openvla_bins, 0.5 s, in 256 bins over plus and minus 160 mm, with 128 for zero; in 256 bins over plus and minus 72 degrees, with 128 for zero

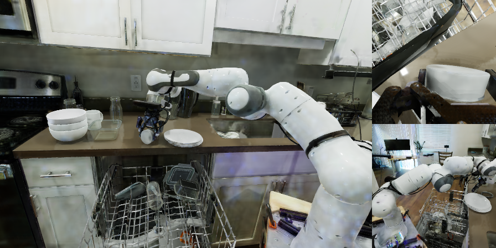R -196 71 915, -19 98 -1, -93 -18 31, 73. Camera 419, 6 -94 -34

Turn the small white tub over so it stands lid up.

116 119 126 165 123 123 99
